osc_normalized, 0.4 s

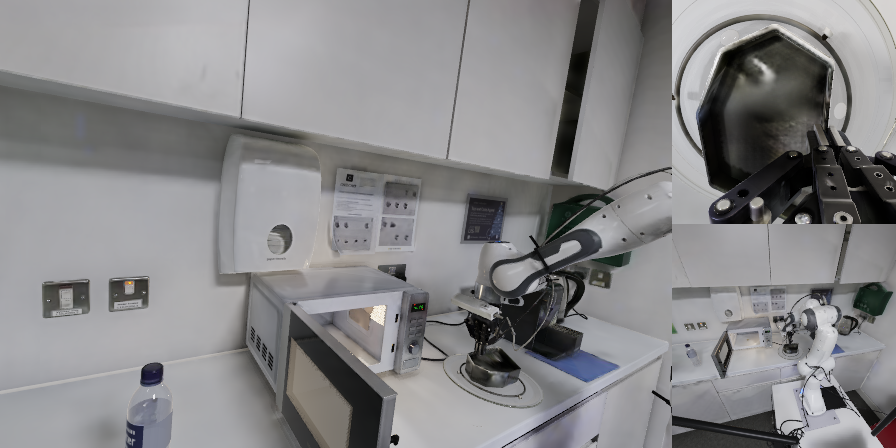R 455 62 74, 0 -1 -100, 100 4 0, 4. Camera -132 956 520, 86 -50 -11, -49 -87 10

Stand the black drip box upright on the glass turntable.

[0.000, -0.001, 0.004, 0.000, 0.000, 0.000, 1.00]
